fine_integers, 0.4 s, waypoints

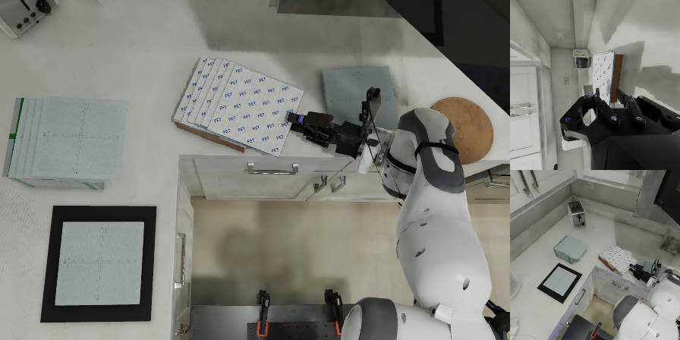R 630 38 89, 38 90 -21, -8 -20 -98, 43. Camera 299 193 990, 23 -7 -97, -2 -100 6
63035,3763,8855,-17568,3511,-2937,4256

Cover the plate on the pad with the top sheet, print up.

63055,3759,8873,-17574,3507,-2933,34
